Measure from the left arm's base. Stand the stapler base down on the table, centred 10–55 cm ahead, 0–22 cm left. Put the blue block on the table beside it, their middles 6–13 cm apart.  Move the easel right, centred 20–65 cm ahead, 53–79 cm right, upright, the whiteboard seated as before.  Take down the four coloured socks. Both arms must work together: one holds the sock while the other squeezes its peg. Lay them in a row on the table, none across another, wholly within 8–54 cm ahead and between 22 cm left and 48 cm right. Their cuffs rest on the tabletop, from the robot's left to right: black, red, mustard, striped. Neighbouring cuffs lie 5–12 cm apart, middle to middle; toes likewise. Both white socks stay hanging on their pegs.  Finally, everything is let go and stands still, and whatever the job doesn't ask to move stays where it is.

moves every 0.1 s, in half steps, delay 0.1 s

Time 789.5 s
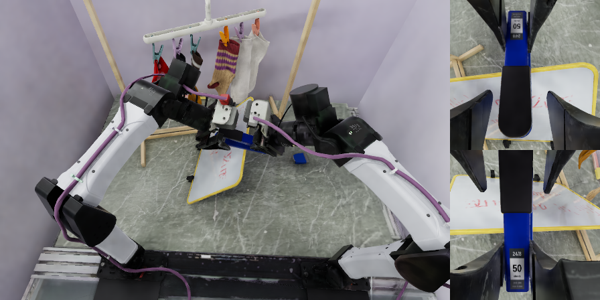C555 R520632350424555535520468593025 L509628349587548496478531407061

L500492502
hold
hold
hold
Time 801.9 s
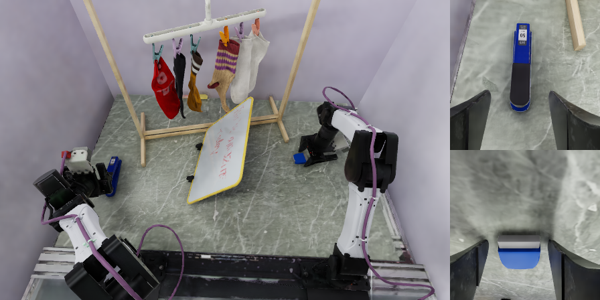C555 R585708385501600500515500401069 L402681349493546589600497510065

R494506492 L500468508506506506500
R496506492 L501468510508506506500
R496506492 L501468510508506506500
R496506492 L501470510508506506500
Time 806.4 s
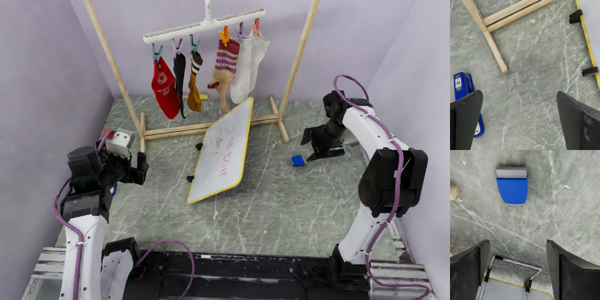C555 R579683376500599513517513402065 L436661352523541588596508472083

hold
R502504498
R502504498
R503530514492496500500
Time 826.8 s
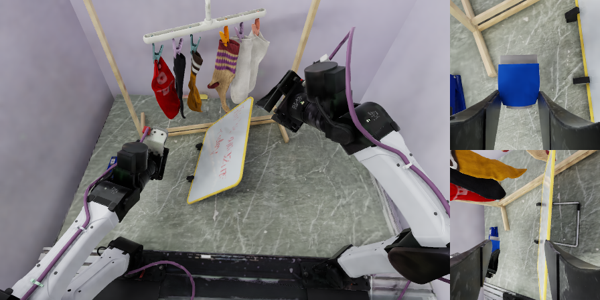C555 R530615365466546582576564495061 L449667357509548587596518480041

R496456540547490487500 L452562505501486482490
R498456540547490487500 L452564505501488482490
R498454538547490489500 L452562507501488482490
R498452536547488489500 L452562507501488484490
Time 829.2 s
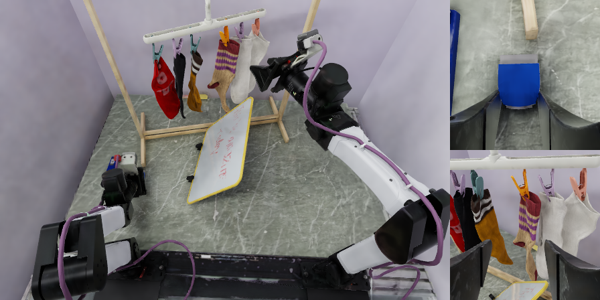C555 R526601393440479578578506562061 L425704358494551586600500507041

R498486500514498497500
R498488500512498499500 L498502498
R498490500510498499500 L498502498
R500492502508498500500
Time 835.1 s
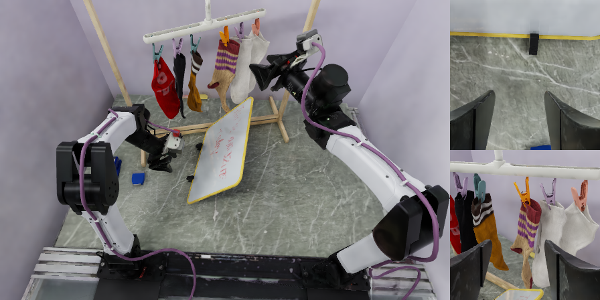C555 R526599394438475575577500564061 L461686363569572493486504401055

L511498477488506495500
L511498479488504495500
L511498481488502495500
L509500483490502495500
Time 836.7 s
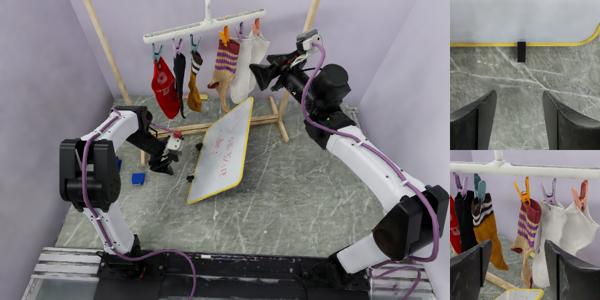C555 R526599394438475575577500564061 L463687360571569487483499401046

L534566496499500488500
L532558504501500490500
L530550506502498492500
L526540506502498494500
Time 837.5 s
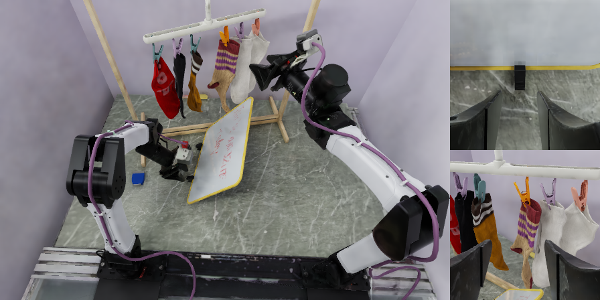C555 R526599394438475575577500564061 L471698359575564486482499402039

L516528497
L514528497
L510524497
L506520498
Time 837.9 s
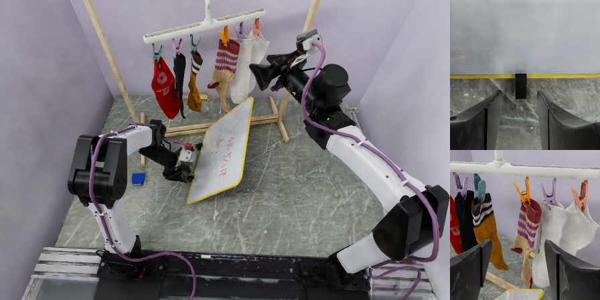C555 R526599394438475575577500564061 L473700359576564486482500402039

L502516498
L502516496
L502514496
L502514496
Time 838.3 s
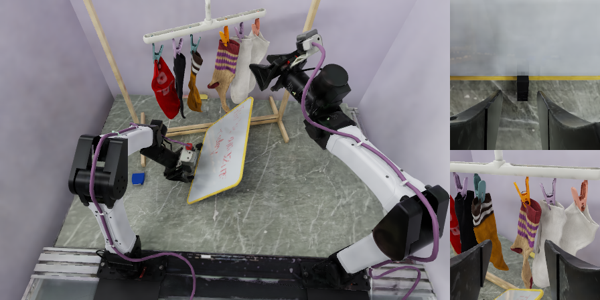C555 R526599394438475575577500564061 L474700359576564487483500401039

L502514496
L502510496
L500504498
hold
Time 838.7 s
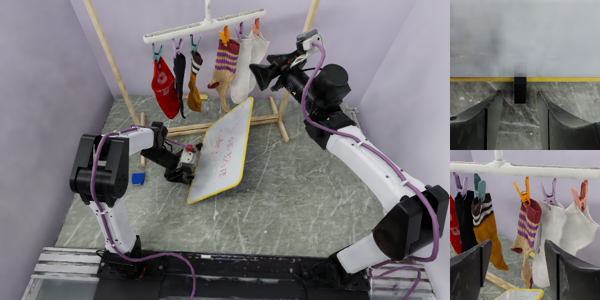C555 R526599394438475575577500564061 L474702358576564486483499401039

hold
hold
L500498502502500500460
L500498502502500500460
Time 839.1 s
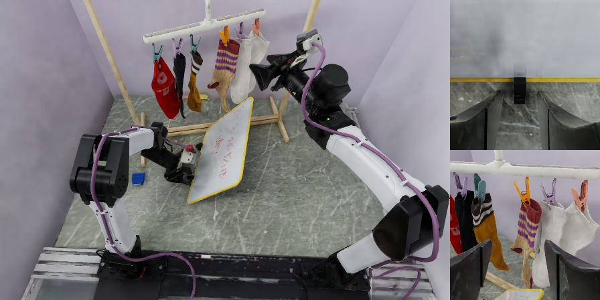C555 R526599394438475575577500564061 L474702358576564486483499401039

L500498500502500500473
L498498500500500500488
L498498500500500500488
L498498498500500500488
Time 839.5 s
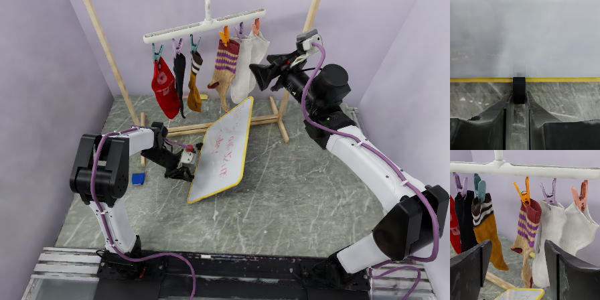C555 R526599394438475575577500564061 L474702359576564487483499401013

L514496495
L528496492
L541494490
L551494485
L557492483
L559492480496494502490
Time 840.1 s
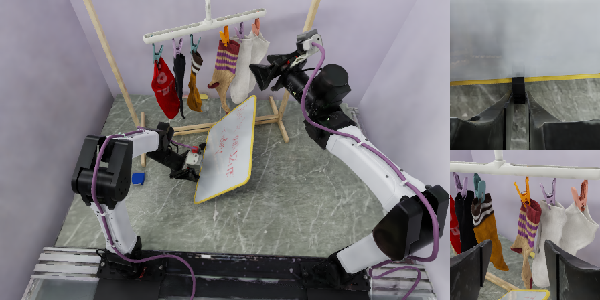C555 R526599394438475575577500564061 L480702358576563486481501402013

L567492480496494502490
L571492480498492502490
L577492483498492502490
L579492485500492502490
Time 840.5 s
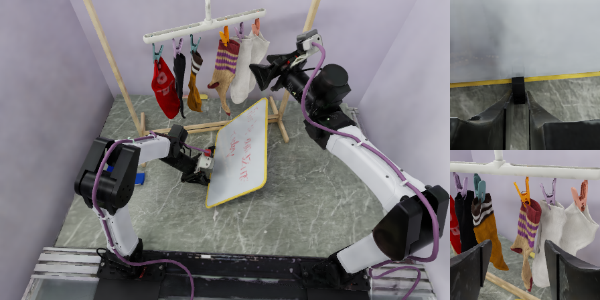C555 R526599394438475575577500564061 L490702354576563485481500402013

L581492489500490502490
L584492491500490502490
L584492493502488502490
L586492495502488502490
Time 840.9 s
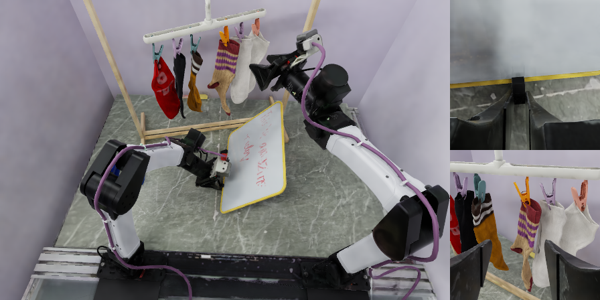C555 R526599394438475575577500564061 L501702350576563484481498402013

L586494499504488502490
L588494501504488502490
L591496507506490500490
L595496508506490500490
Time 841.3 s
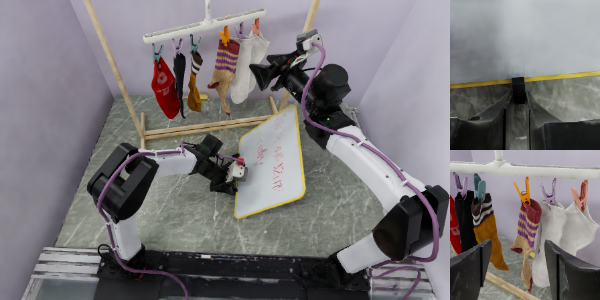C555 R526599394438475575577500564061 L515702345575564484482497402013

L599494510506488500490
L599492510506488498490
L601492508506488498490
L601494508506488498490
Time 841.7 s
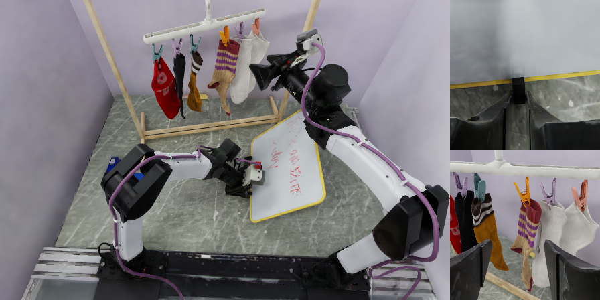C555 R526599394438475575577500564061 L527702342575565485483496402013

L601494508506488498490
L603494506506490498490
L601494506506490498490
L600494504506490498490
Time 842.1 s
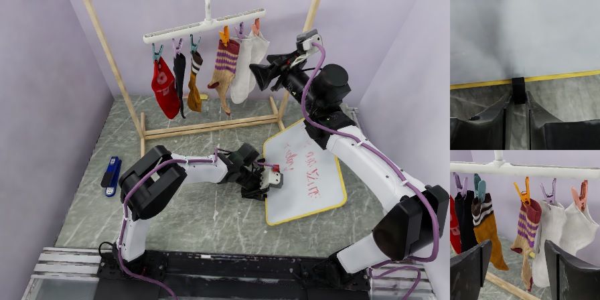C555 R526599394438475575577500564061 L539702340575565485484496401013

L600494502508490496490
L600494502506490496490
L598494500506490496490
L598494502506490498490
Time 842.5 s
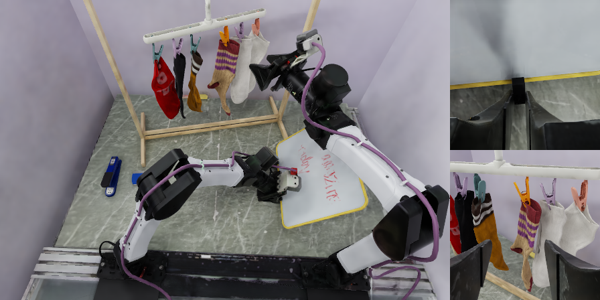C555 R526599394438475575577500564061 L552703338575565486485496401013

L588494501506490498490
L576494501506490498490
L554496505504490498490
L547496507504492498490
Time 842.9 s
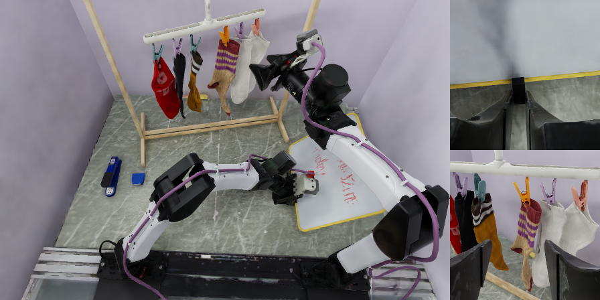C555 R526599394438475575577500564061 L566703336575565488486497401013

L543496507504492500490
L545496507504492498490
L536496506504492498490
L532496506504494498490
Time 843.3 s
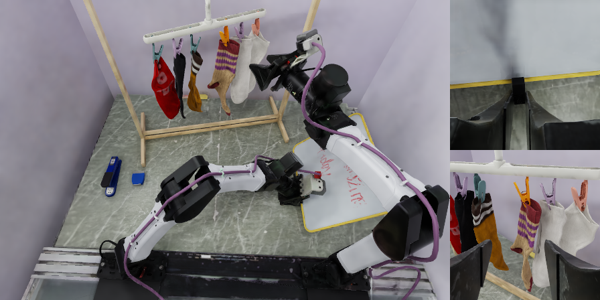C555 R526599394438475575577500564061 L570703335575565488487497401013

L530496506504494498490
L534496506504494498490
L534496504504494498490
L534496504504494498490
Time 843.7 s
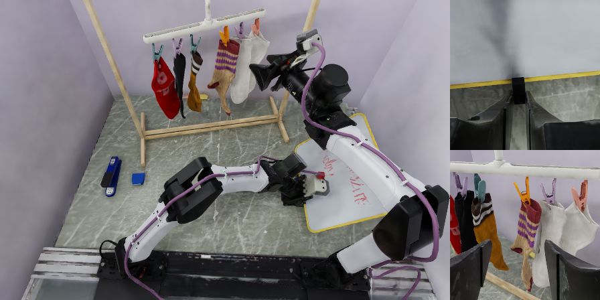C555 R526599394438475575577500564061 L573703335575565489488497401013

L530496504506494498490
L524496507506496498490
L518496507506496498490
L516496507504496498490
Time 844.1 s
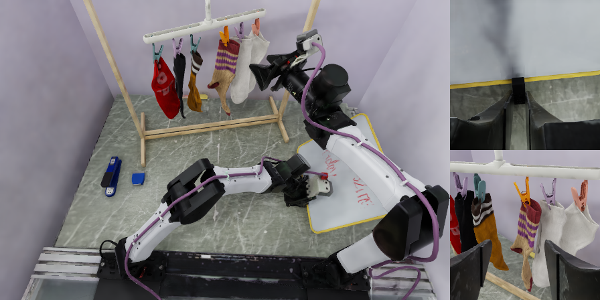C555 R526599394438475575577500564061 L574703335575565489488497401013

L516496507504496498490
L516496507504496498490
L514496507504496498490
L510496507
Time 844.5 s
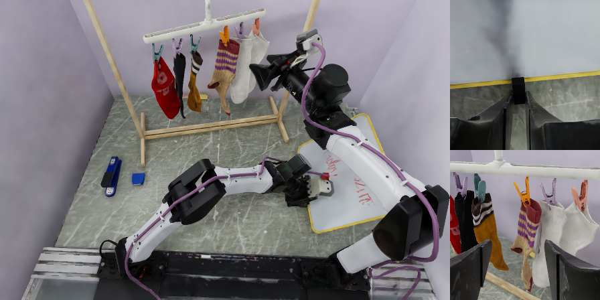C555 R526599394438475575577500564061 L575703335575565490489497401013

L506496508
L504496508
L502498508
L502496508
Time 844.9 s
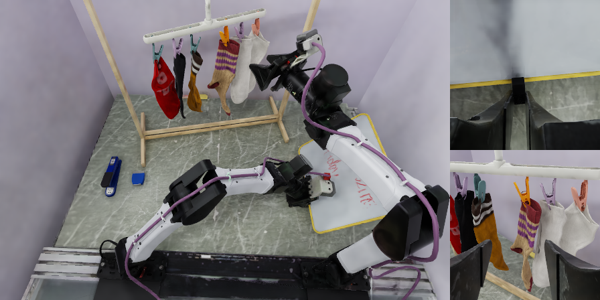C555 R526599394438475575577500564061 L576703334575565490489498401013

L502498508
L502496508
L502496508
L502498508
L502498508
L502498506
L502498506
L502498504
hold
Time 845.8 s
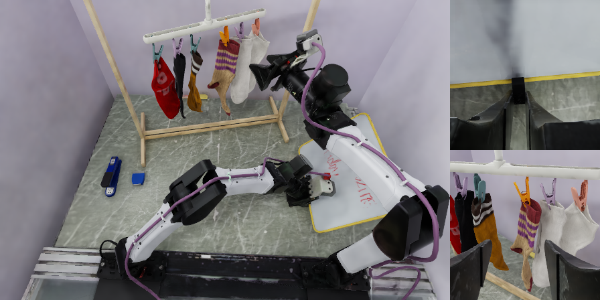C555 R526599394438475575577500564061 L577703335575565491490498401013

hold
hold
R498500500500500500486 L502492500502502500535
R500500500500500500486 L502488498502502500535
R500500500500500500490 L476470503502498498531
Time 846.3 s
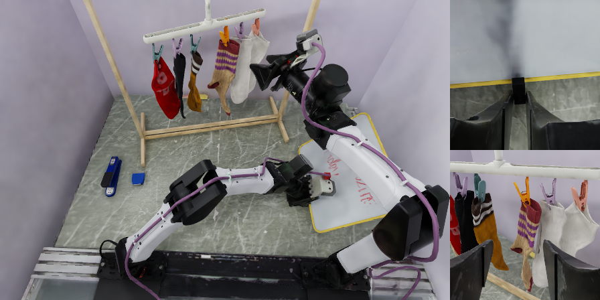C555 R526599394438475575577500564058 L577703335576565492490499400015

L448458505
L430450506502496500500
L425416513506490494500
L431386526513482485500
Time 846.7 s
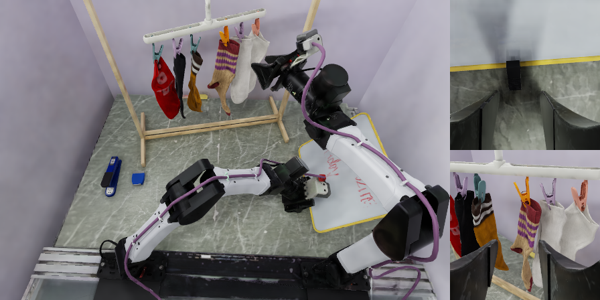C555 R526599394438475575577500564048 L571704335574567492492498400046

L442388528515482483500
L444392531517476481500
L442404536517470481500
L444428529513470485500
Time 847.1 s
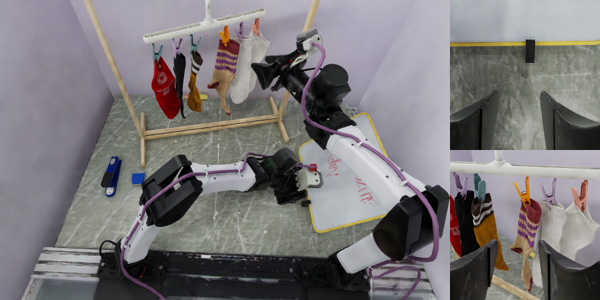C555 R526599394438475575577500564048 L565692338578563502499505400046

L442420536515466485500
L442410540517462481500
L446422533515468483500
L440414538515464481500
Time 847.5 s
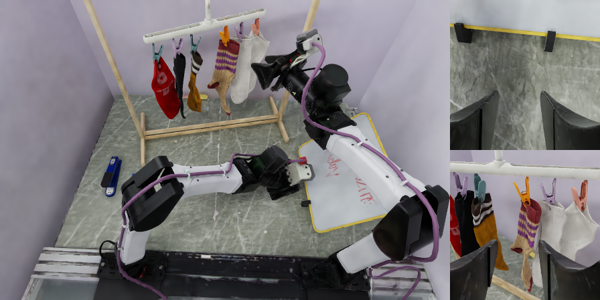C555 R526599394438475575577500564048 L556684343580557519515512402046

L438412540517462481500
L442428534515466485500
L436422536515464483500
L434418538517462481500
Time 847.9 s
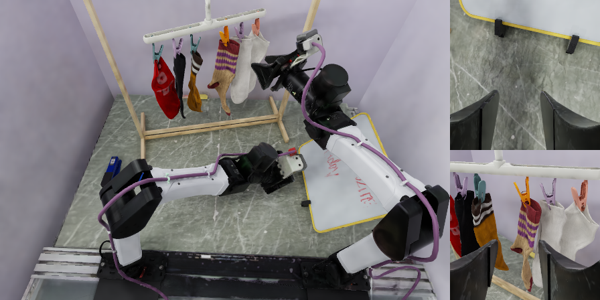C555 R526599394438475575577500564048 L550674347579550535531518407046

L438432532515466485500
L434426536517464483500
L432420538517462483500
L436434532515466485500
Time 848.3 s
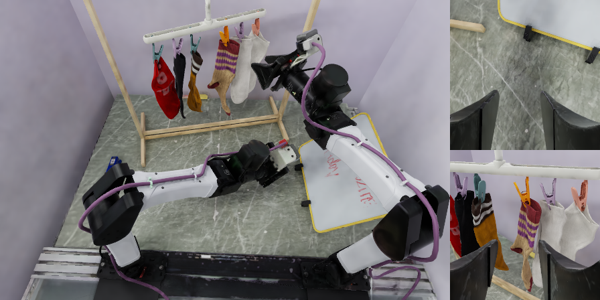C555 R526599394438475575577500564048 L544666352576541550545522414046

L430428534515462483500
L428426536517460483500
L434438532513466485500
R495520518506494506500 L430430536515464483500
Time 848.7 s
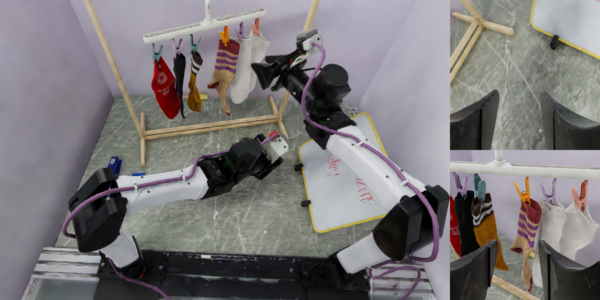C555 R526599394438475575577500564048 L537657356569532565560525424046

R492540535511486511500 L428426540517462483500
R492548541513484515500 L434432536515464485500
R489568555511480517500 L434426538515464485500
R487568553513476519500 L434420542515462483500
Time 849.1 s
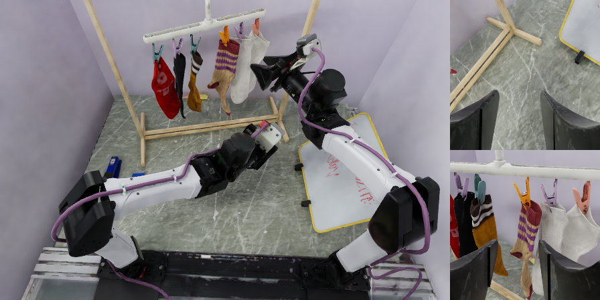C555 R526604398436470571574500567048 L531649362560523577572526436046

R486546541517476521500 L438416542515464483500
R488542537521476523500 L439398546519464481500
R488542535521474523500 L439388546521464479500
R490536531521476523500 L440394544521464479500
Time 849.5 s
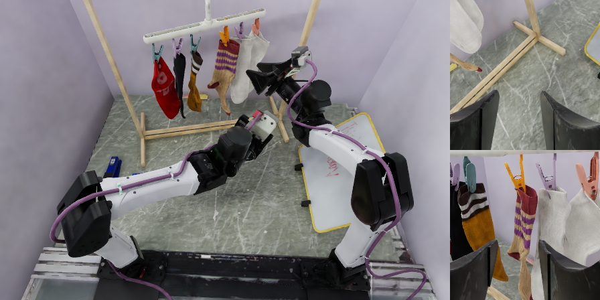C555 R524614406432461563567503574048 L525642368548516586582526449046

R492536537521476523500 L437396544521464481500
R494524536526476525500 L437398544519462483500
R494508530528476524500 L440408542517466485500
R497500514521482517500 L440410544517464487500
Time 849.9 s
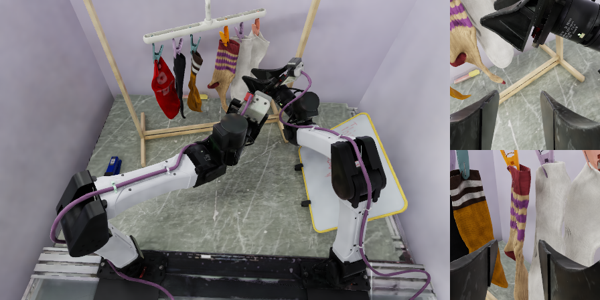C555 R522625414430452553559504581048 L519628375535504594591521465046

R500492500515488511500 L443424546515464489500
R501480490510494507500 L447438545514466493500
R504476494510496505500 L447440549514464495500
R504486500504498504500 L447436549514464493500
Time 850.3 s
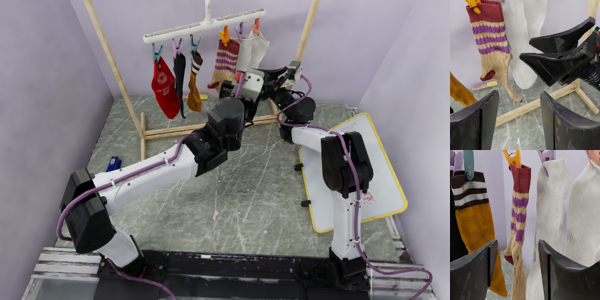C555 R521626415430445546554501584048 L513615382519494598597515482046

R502490504 L451436547514466493500
R502496506 L455438551514464493500
R502504508 L457440555512464493500
R502510508 L463446558512466495500
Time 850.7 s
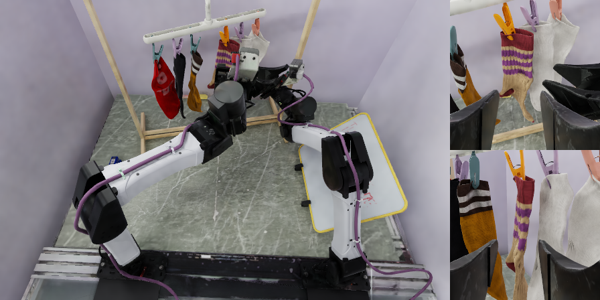C555 R521623414430443543553500585048 L508606389504486599599510497046

R500512508 L468468540506476500500
R500510506 L474480536504480502500
R500506504 L480484531502484504500
L484478535504484502500
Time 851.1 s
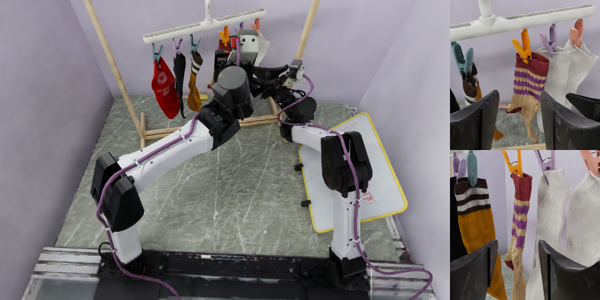C555 R522624415430443544553501585048 L505599397489480597599504512046

L486486533502486504500
L486492527500486504500
L487494523498490504500
L487492519498490506500
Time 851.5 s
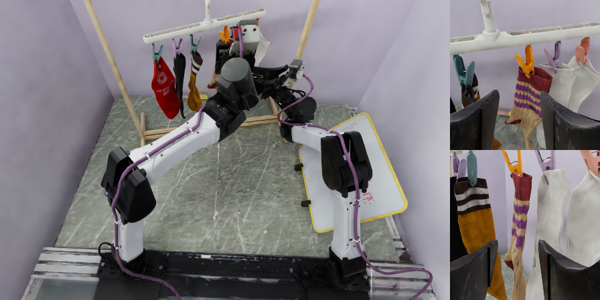C555 R522624415430443544553501585048 L505596402482478596598500518046

L487494519498492506500
L487496521498492506500
L491500521498492506500
L491502515496494508500
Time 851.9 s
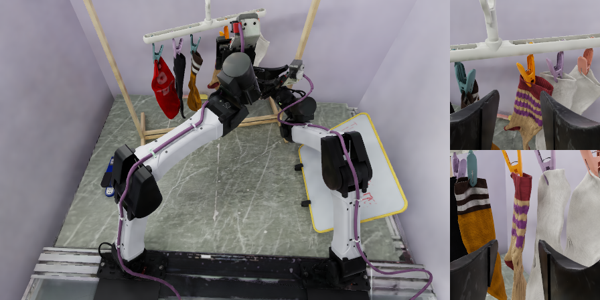C555 R522624415430443544553501585048 L504594404478476595598498522046

L492506508496496508500
L490506505495498510500
L490504505496498508500
L492504504495498510500
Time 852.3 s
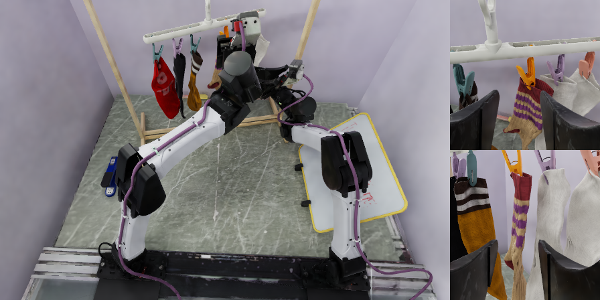C555 R522624415430443544553501585048 L504594405477476594597498523046

L492504502496498508500
L496504502496500506500
L500504500496500506500
L502504500
